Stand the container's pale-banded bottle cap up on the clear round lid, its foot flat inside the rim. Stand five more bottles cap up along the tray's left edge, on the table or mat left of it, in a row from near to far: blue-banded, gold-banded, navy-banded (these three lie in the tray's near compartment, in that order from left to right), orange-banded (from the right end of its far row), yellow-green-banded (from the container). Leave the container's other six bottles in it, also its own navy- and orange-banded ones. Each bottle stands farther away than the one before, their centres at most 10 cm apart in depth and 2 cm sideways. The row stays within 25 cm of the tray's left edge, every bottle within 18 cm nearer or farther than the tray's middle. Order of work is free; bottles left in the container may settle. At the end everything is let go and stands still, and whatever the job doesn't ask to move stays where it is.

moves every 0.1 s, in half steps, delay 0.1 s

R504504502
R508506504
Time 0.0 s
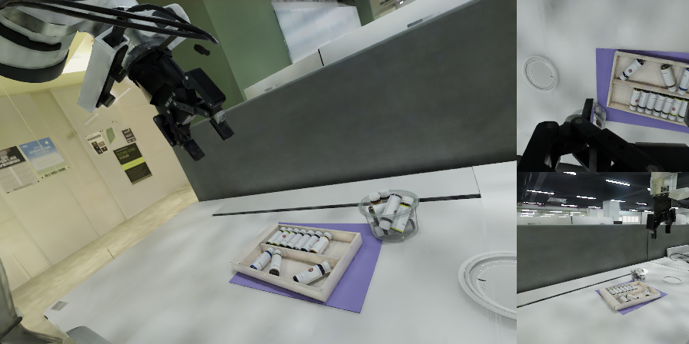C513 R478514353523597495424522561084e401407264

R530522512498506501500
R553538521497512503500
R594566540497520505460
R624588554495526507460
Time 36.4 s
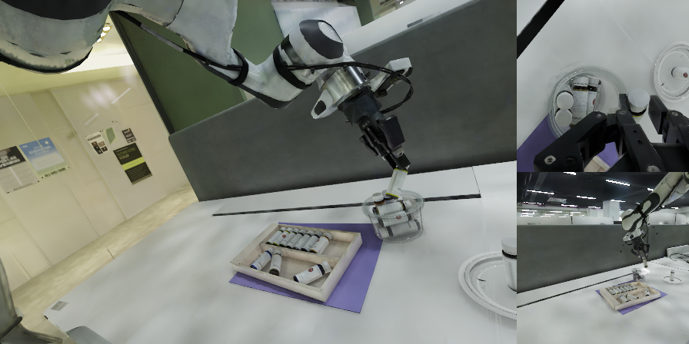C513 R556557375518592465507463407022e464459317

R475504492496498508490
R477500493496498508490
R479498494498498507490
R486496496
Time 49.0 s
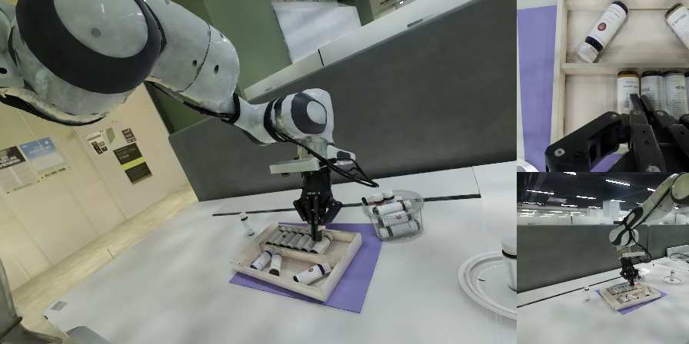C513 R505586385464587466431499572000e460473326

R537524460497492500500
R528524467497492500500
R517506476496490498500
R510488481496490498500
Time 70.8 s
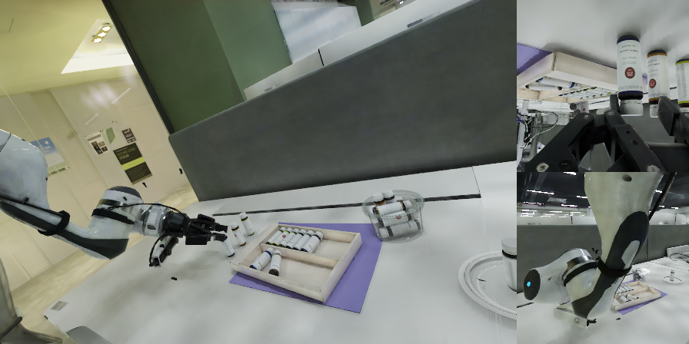C513 R445573420584554497504500600039e377457334

R520420442473476530500
R530460432464468542500
R541500423459458554500
R543522419455454562500
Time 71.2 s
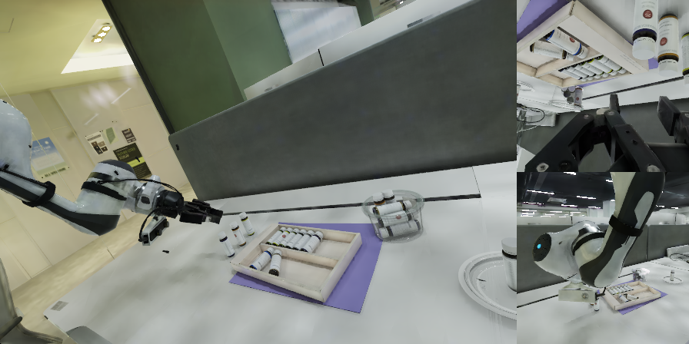C513 R449564416575566498490514598039e385443329

R539534422455450565500
R534536424455450568500
R527534429457450568492
R524532434457450568492
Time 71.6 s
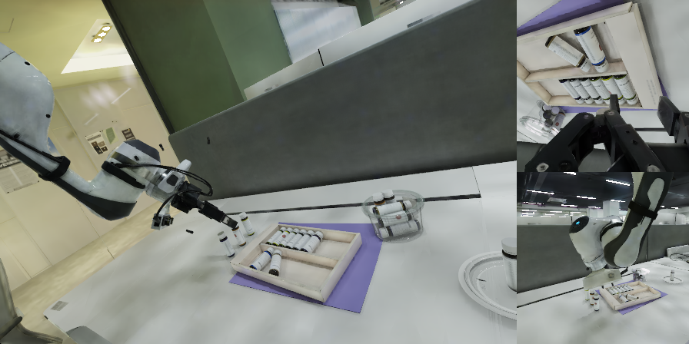C513 R458571406552585495459530586037e403434326

R525528436459448567494
R529528438458448565500
R534526437456448564500
R536526440455448562500
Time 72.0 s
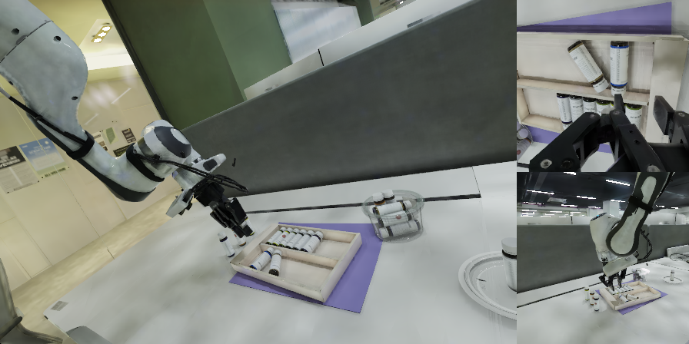C513 R465575396524596484429529565031e421433324

R534528447455448562500
R536536453455450562500
R533544461458454560500
R530548468461458557500
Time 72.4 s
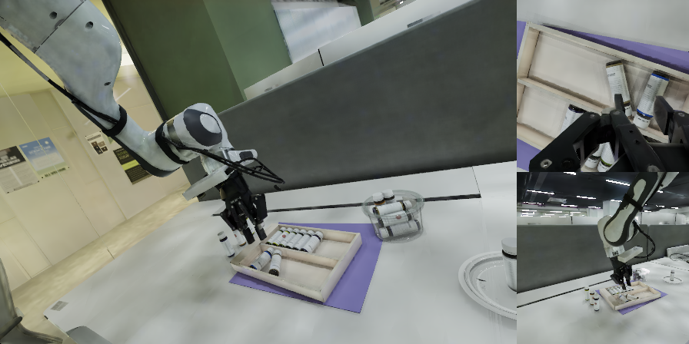C513 R473575386503594465409517537031e434437323

R521544478470468545500
R511538488476476537500
R500530500486486524500
R491522505491494515500
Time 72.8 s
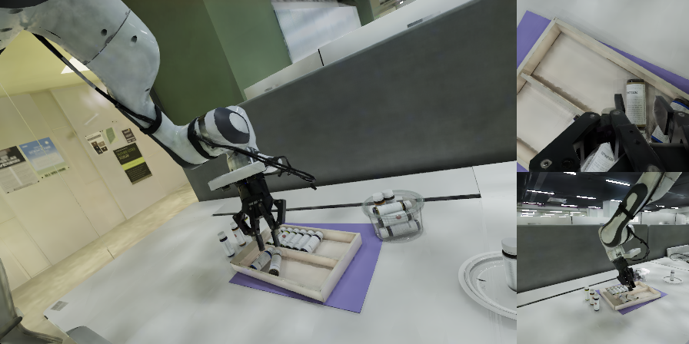C513 R477579382494588453402505522031e441446327

R487514506495498509500
R487510503496500508500
R487508500498502507500
R489510499497502505500
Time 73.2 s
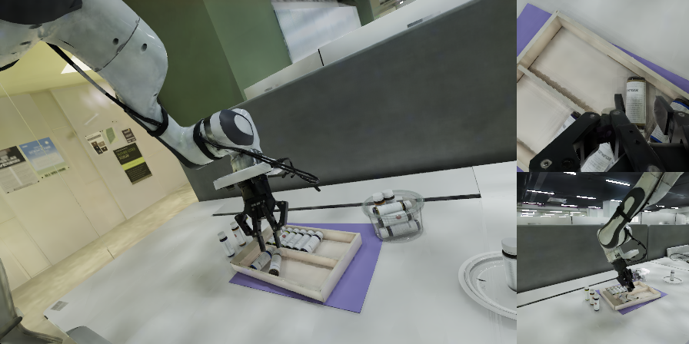C513 R477580382492587451402502519031e442449328

R492510499
R494508499
R497506500
hold
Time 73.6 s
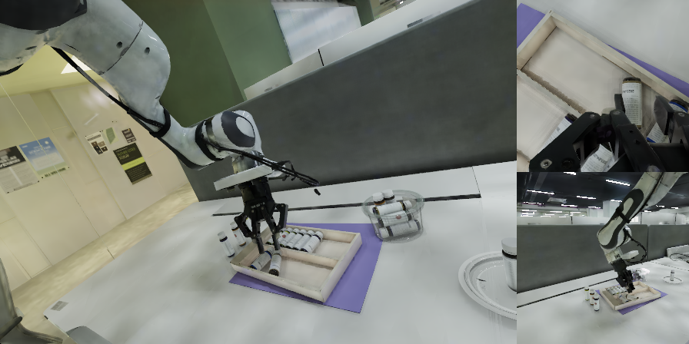C513 R476581382490586450402500520031e442450329

hold
R502496499
R503496497
R503498497
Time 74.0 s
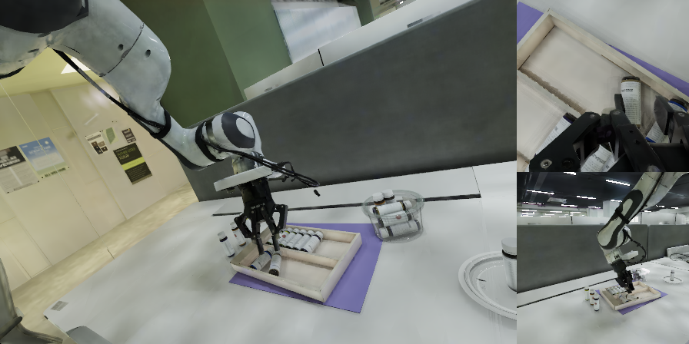C513 R476582383490586450402500520031e442451329

hold
hold
hold
hold
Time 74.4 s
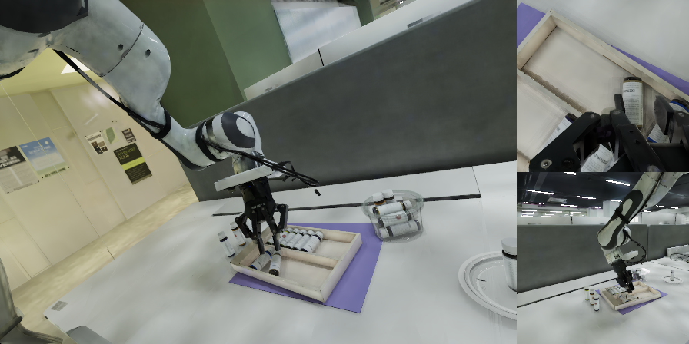C513 R476582382490586450402500520031e442451329

hold
R498504504
R500510510503500500500
R500522510
R500536510
R502550509
R503562510
R504560512
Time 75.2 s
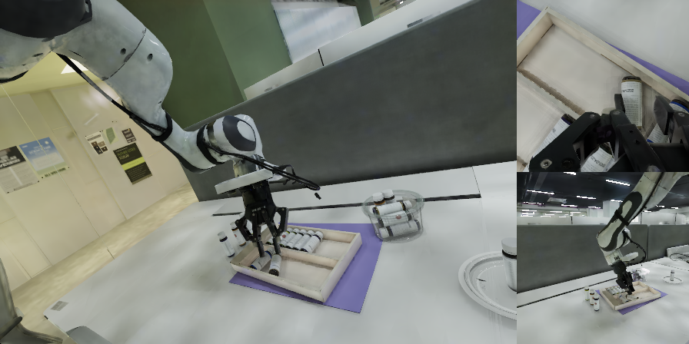C513 R475585382489586450402499520031e442453330

R506554513
R507538512
R507524512
R507514512505500496469
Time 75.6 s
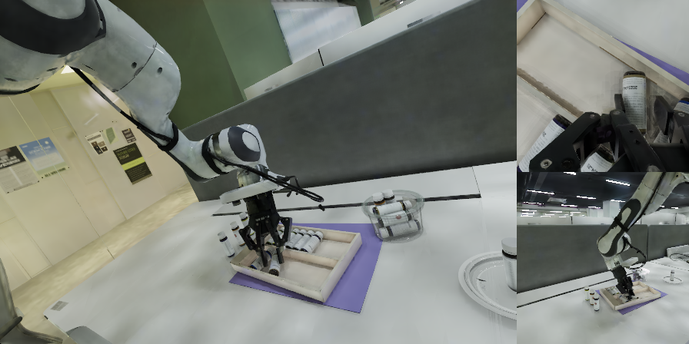C513 R475590382489586449402499520031e443456331

R506508511503500497469
R505508506503500497473
R504506505502500499477
R500494500500500500477
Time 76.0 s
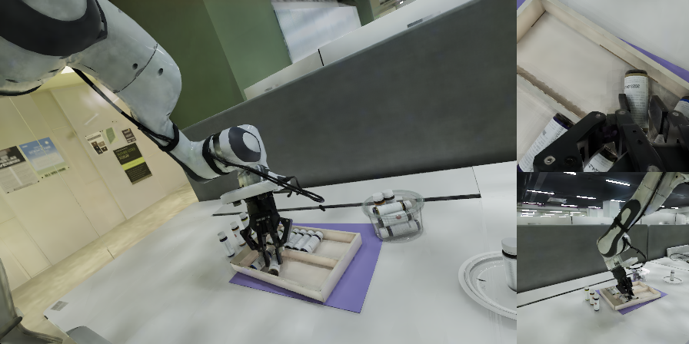C513 R475590382489586450402499520023e443456331

R497482497497502500477
R497454497
R497428500
R497410505502504496490
R495402509505506493490
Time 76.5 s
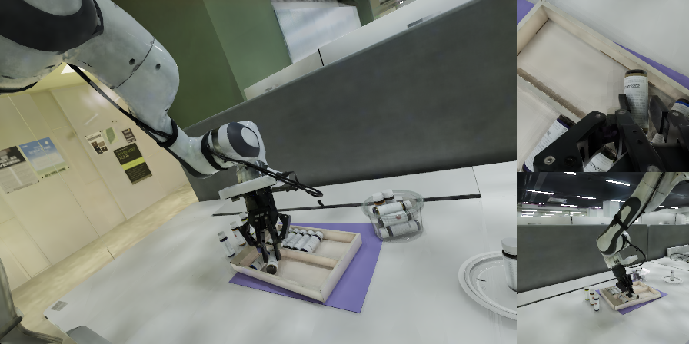C513 R475584383489585449402499520023e442453330

R479422509510516481490
R465446508516526472490
R446470510523540455490
R435484512531550444490
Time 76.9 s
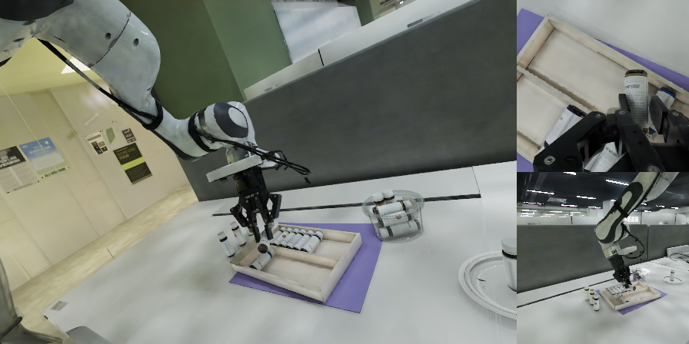C513 R473575388494589456405508529023e437445327

R429490511535556435490
R429488508539558430490
R432488511539558427490
R433488513542558428490
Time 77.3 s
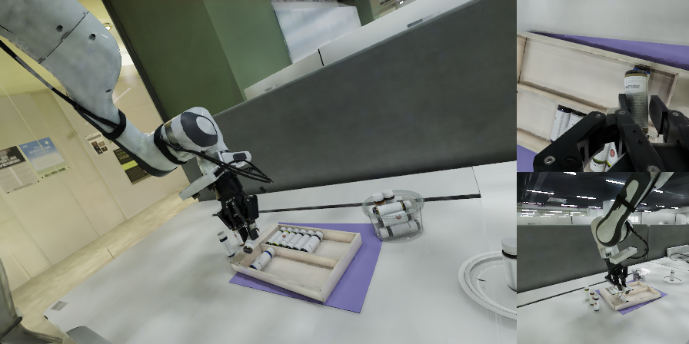C513 R464575393514594470424530557023e425436326

R433488516544558428490
R434488520546558429490
R435488522547558431490
R435486524548558433490
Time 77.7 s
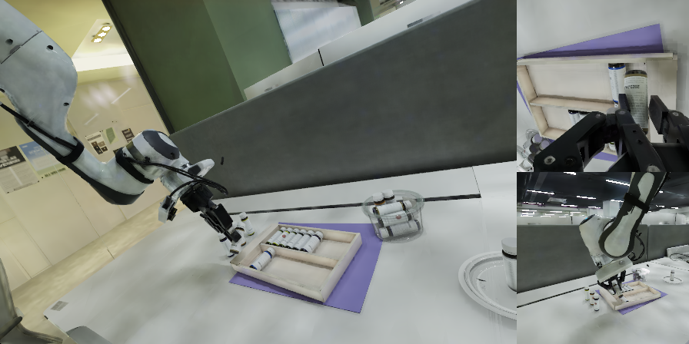C513 R454573397542588480457539582023e409433325

R437492528547556434490
R443500528543556432490
R448518534541556430490
R451536545542556428490
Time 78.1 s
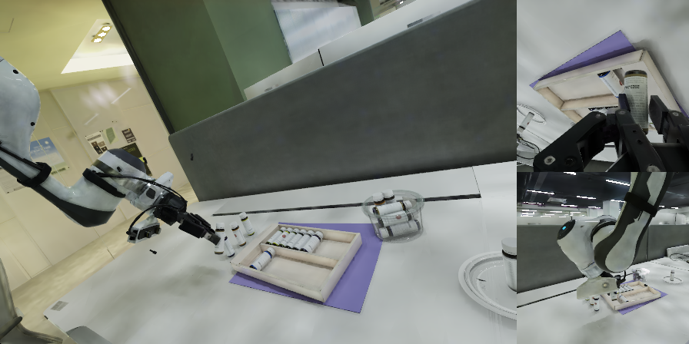C513 R443571399563575481496528596023e393438327

R459552548540550432490
R464566547535544438490
R476564540526534453490
R486558534521524465490
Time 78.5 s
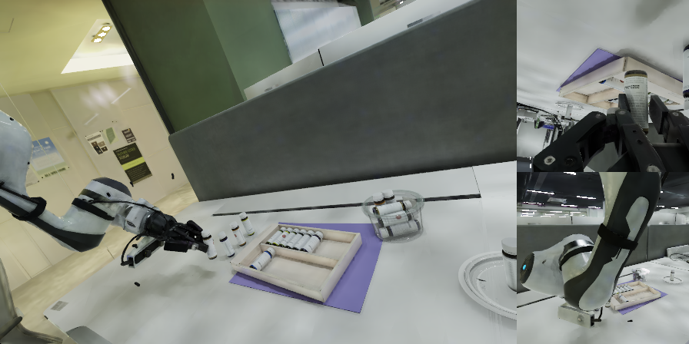C513 R436575402577559476522511597022e381450333

R499540527514514479490
R505524519510508487490
R506512513508506494490
R502506506505504496490
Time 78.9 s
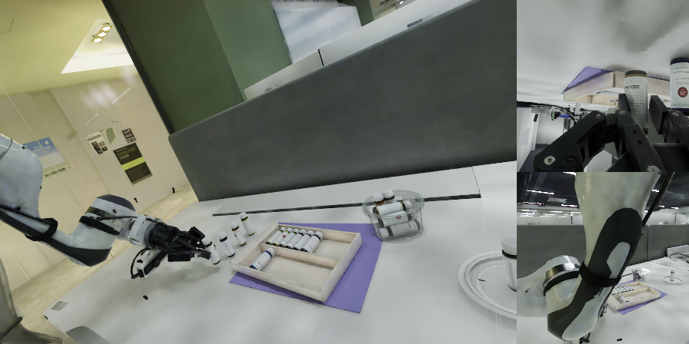C513 R435580406582551474529502596022e376462336

R500506503
R499508498
R499512498
R497512497
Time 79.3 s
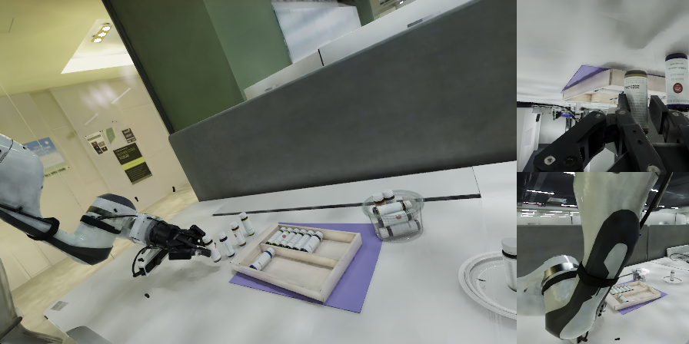C513 R435580406582551474530501595022e376463337

R497510497
R497506500
hold
hold
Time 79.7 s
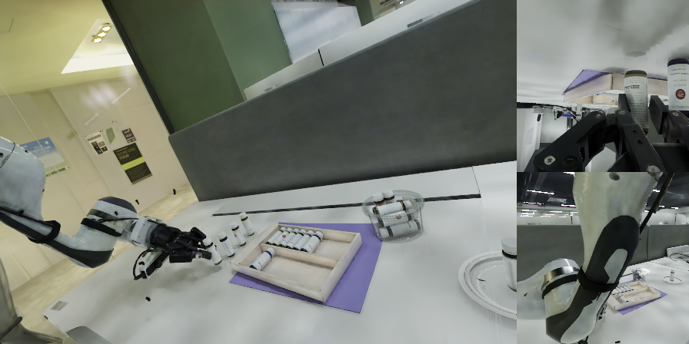C513 R435581406582551474531500595022e376464337

hold
hold
hold
hold
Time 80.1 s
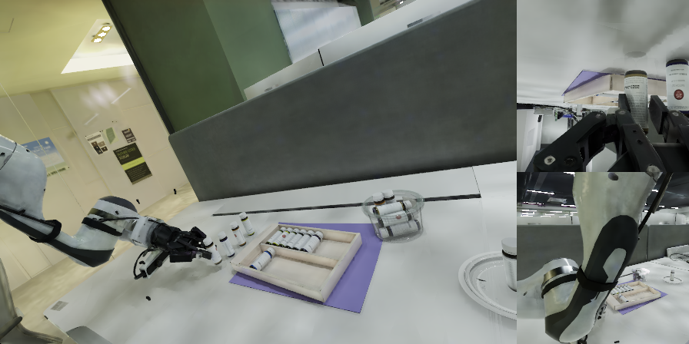C513 R435582406582551473531500595022e377464337

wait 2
R502496499
R502496499
R501500502
R499506506503500500490
R499514506
R499522506
R501530504
R502536506
R502534506
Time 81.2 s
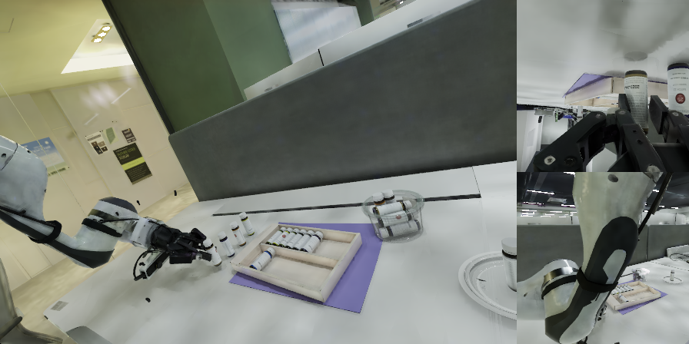C513 R434583406582551473531500595022e377465337

R502530509
R500522510503500500517
R500516510503500500517
R501512507503500500517
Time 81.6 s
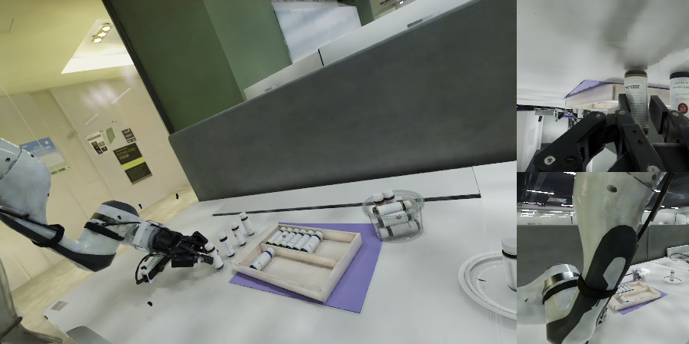C513 R434585406582551473531500595029e377467338

R501512504503500500509
R503506500
R504502499
R509480495500500497500
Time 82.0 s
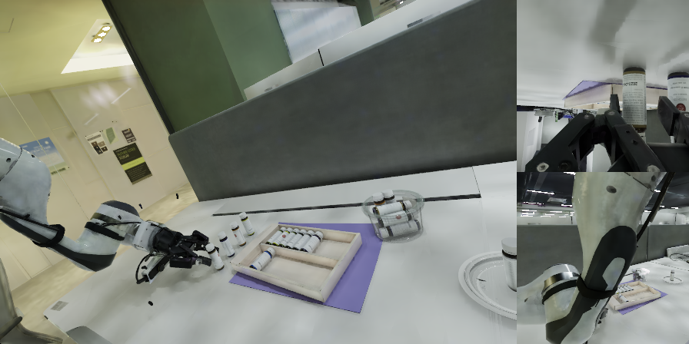C513 R434585406582551473531500595039e377466338

R511456491497500497500
R511420491
R509388492
R511378488495492509500
R515378480491486520500
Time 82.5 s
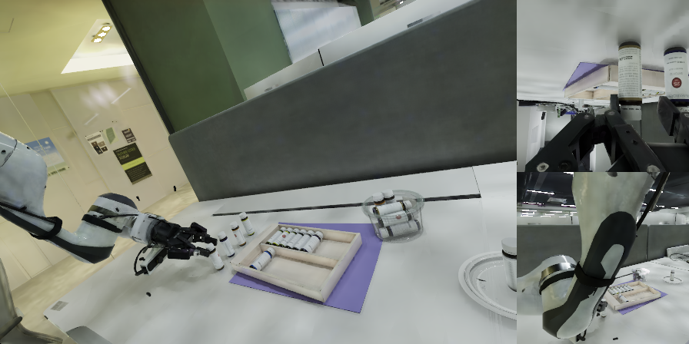C513 R436574408582550473532499595039e378460336

R528414467486476540500
R538454459484468557500
R551496451481460572500
R556520445479456582500
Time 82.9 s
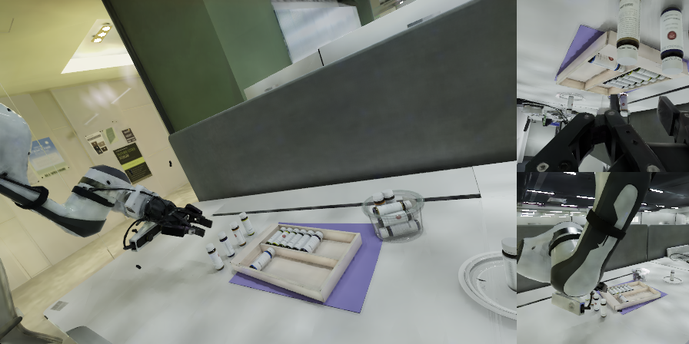C513 R441565407573565478520510597039e387445331

R553534444479452589492
R542540448482452592492
R536540453483452594495
R533538458483452591500
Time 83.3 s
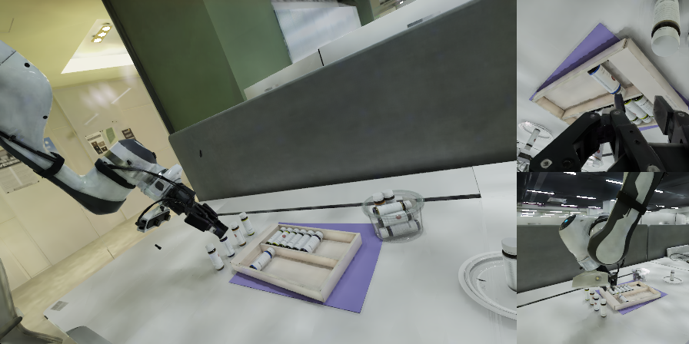C513 R451571401543589482491524597031e405434326

R534534462485450589500
R536532468487450588500
R540532473488450587500
R546532478485450587500
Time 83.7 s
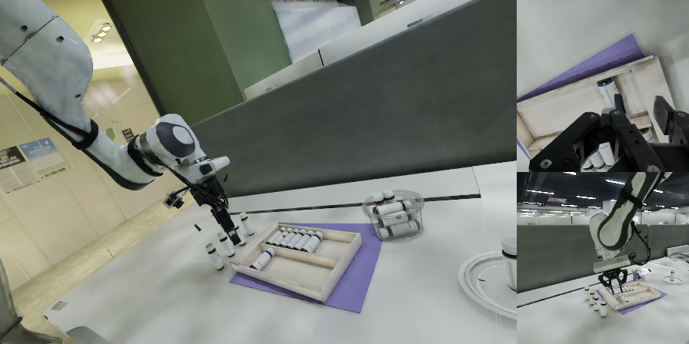C513 R458575394504598478458521588031e425434323

R543538486486454581500
R540544496486458575500
R527546504491466562500
R517544512492474548500
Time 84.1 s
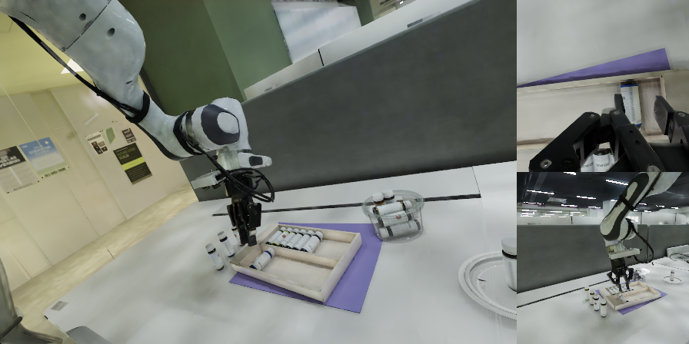C513 R466577389474591468435508576031e441442324

R504536515497484531500
R495526517500490518500
R493516513500494510500
R492510509501496507500
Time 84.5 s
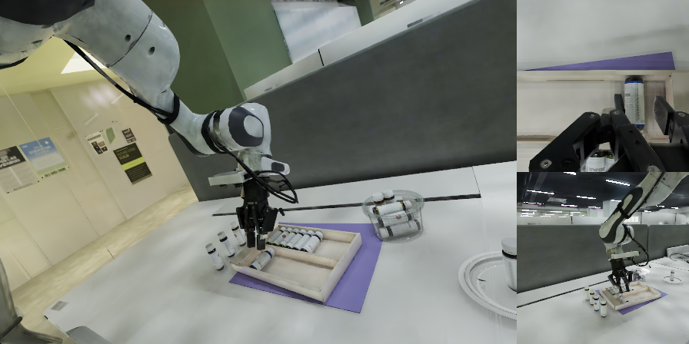C513 R467580390466587464430502572031e447450326

R495508504499498506500
R497508503
R498512501
R500510500
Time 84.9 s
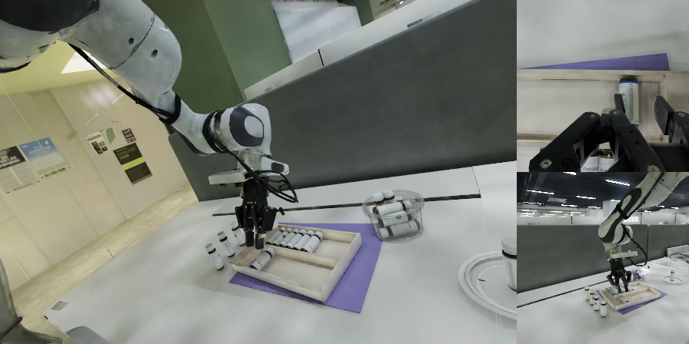C513 R466580391465586464429501571031e447452327

R502508499
R503502497
hold
hold
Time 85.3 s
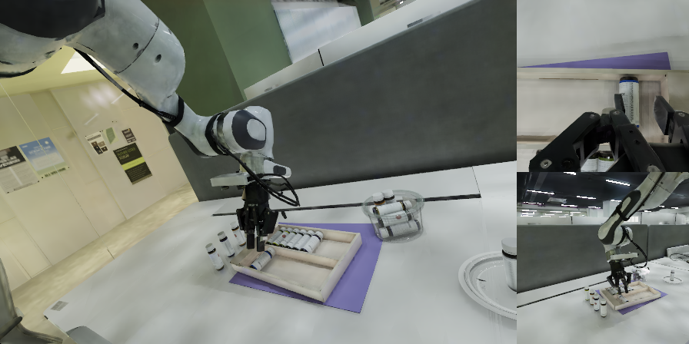C513 R466582391464586464429500571031e447453327

hold
hold
hold
hold
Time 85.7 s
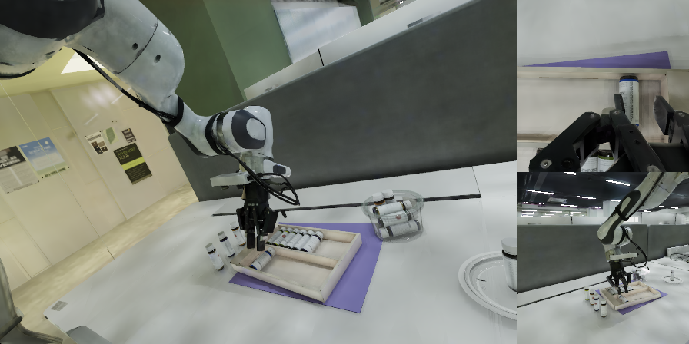C513 R466582391464586464429500571031e447453328

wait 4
R501504502502500499500
R505510506504500499500
R505522506
R505536506
R505550506
R503564507
R503564507
R505558509
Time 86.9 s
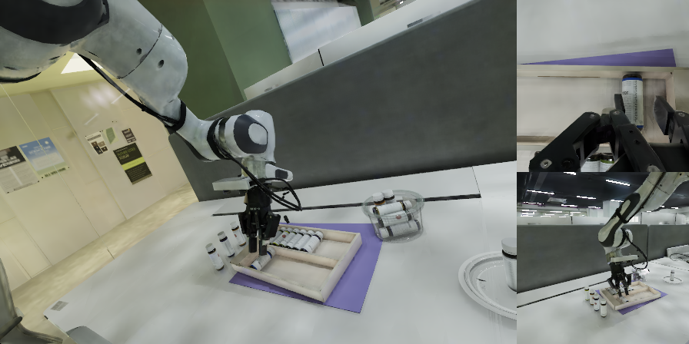C513 R466585390464586464429500571031e448455328

R507542512
R507528515
R507518515503500497469
R506514513503500497469
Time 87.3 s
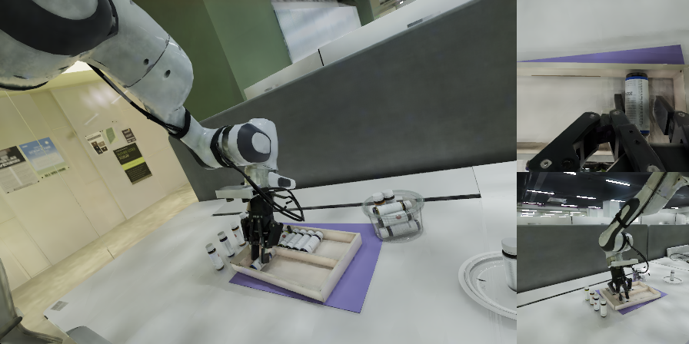C513 R466590390464586464429500571028e448457329

R505514509503498497472
R502512506502498499478
R500500503500500500478
R497486500498500501478
R496458501
R497432503
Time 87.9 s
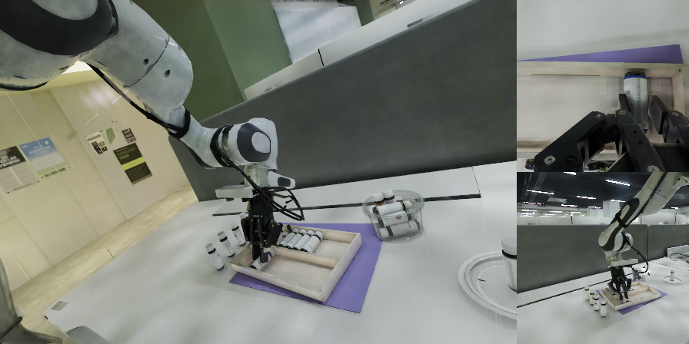C513 R466589390464586463429500571022e448456329

R495412507499502498490
R492404509499506493490
R478424508501516476490
R460446502503526462490
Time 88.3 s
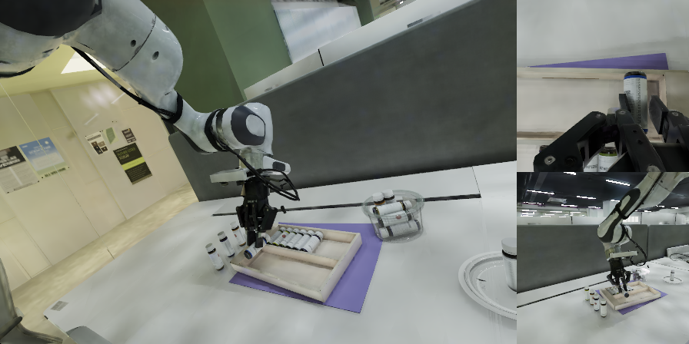C513 R466578392464586464430501571022e446451327

R442466495505536442490
R432478489505544427490
R428480484506548415490
R425478484509552410490
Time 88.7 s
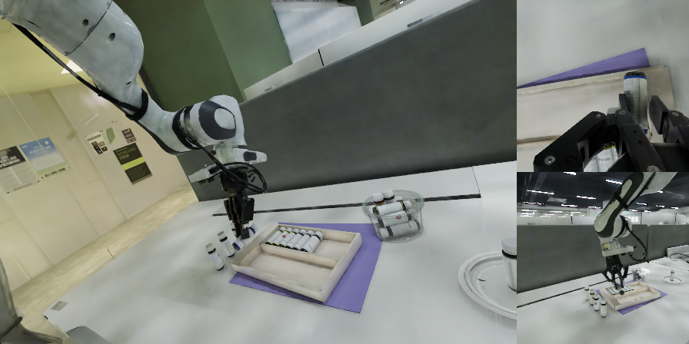C513 R458572395486594470449519584022e432439325

R427478487512552410490
R431478491515552411490
R434480495518552411490
R438480499519552412490
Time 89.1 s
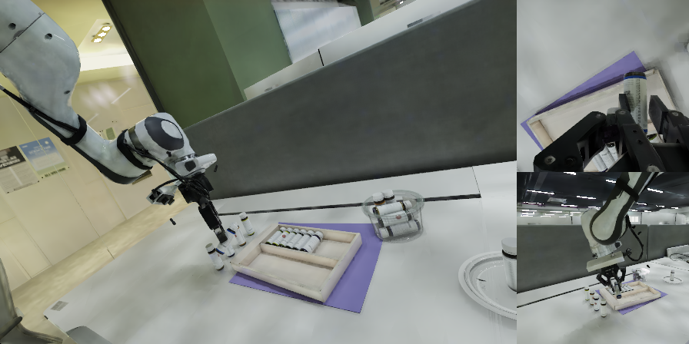C513 R447569394523593471485532593022e414431323

R438478504518552414490
R441476504516552412490
R443478513513552412490
R446484523515550411490
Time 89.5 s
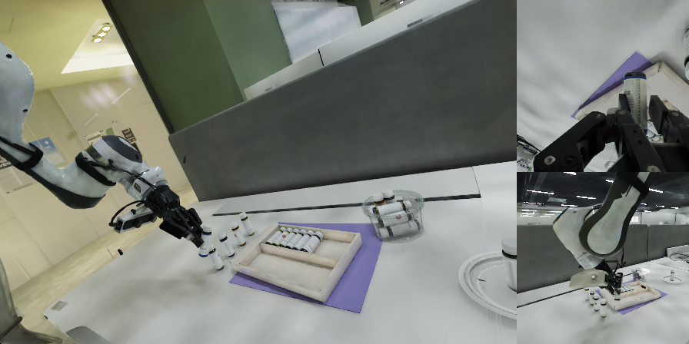C513 R435564391552578466524525594022e398433324

R454518532513544417490
R462548536511538424490
R479590535507526442490
R490620532507518458490
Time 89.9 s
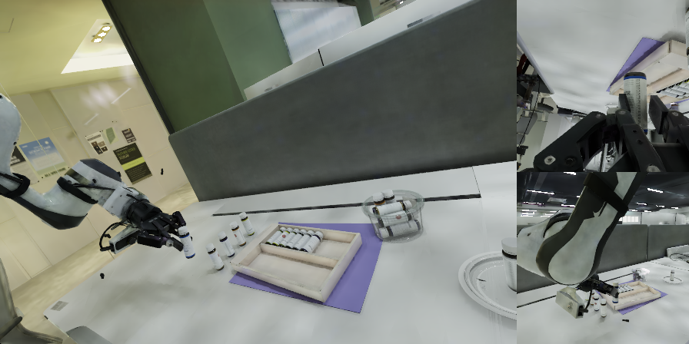C513 R427565392568558456550508587022e385446331

R499616527505512475490
R503596523503508485490
R502560522504504492490
R498532520503502495490
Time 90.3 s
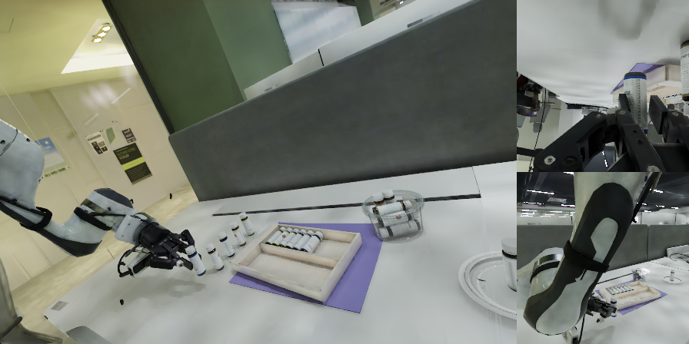C513 R427578393572552453553502585022e381460337

R494516515
R493510511
R495512507
R495514504
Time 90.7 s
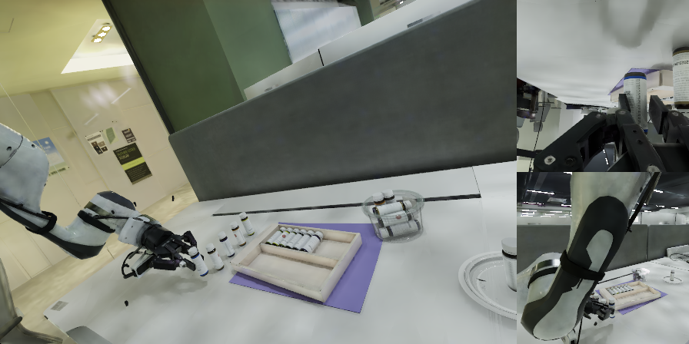C513 R427579395572551454554501584022e381463338

R496516501
R496514501
R497512500
R497506500
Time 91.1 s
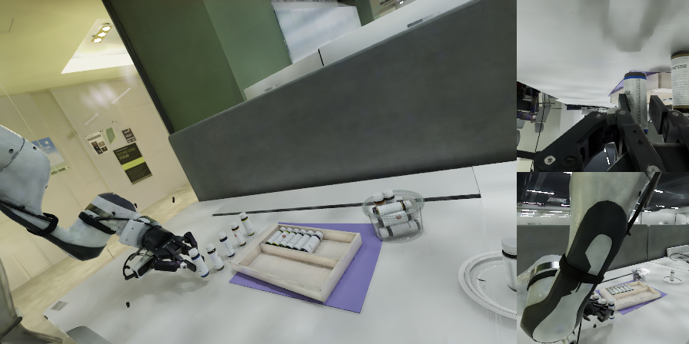C513 R427581395573551454554500584022e381464339

hold
hold
R501496502
hold
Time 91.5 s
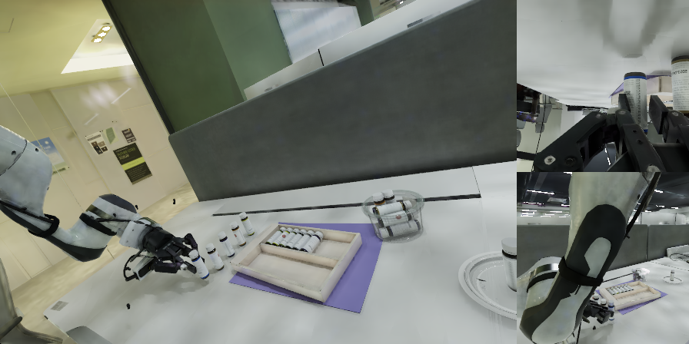C513 R427581395572551453554500584022e381465339

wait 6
R497502503
R495508507
R493516508501498502490
R495524509
R498532510
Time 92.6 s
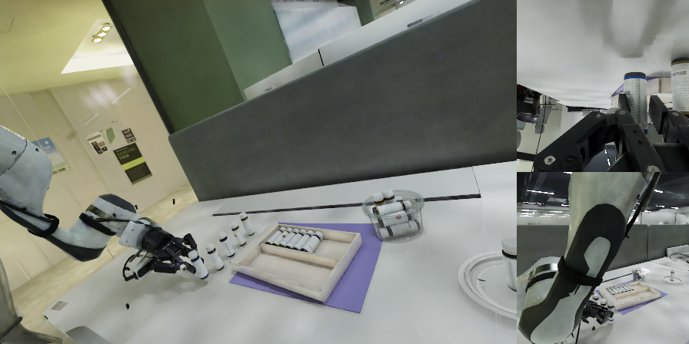C513 R426582395572551453554500584022e381465339

R500540510
R502538509
R503534510
R503526510e487526503
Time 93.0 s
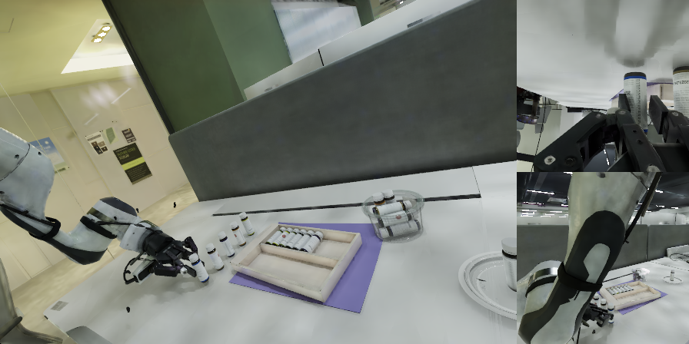C513 R426585395572551453554501584022e381467340

R500520510e486522501
R500514510503500500517
R500512510503500500517
R502506506500498500517
